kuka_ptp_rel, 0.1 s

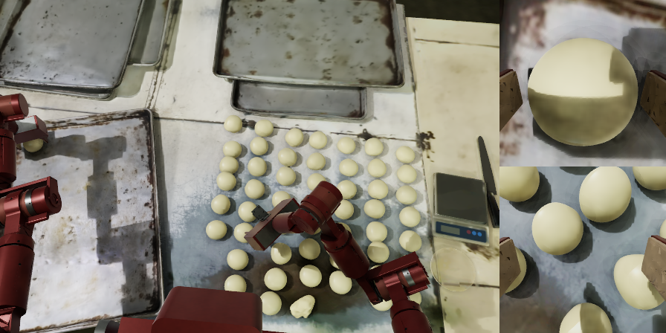R joints 147 -92 -126 -92 40 111 5, 383 -51 86, 26 31 -91, 77 -64 0, 74. L joints 11 74 -104 -14 13 77 -6, 609 687 21, 25 12 -96, 42 -91 -1, 74. Camera 22 -39 1114, 46 3 -89, 9 -100 2

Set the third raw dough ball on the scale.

R: GRIP(74.0)
L: PTP_REL {A1 -0.08, A2 0.02, A3 0.02, A4 -0.07, A5 -0.01, A6 0.12, A7 0.03}
L: GRIP(74.0)
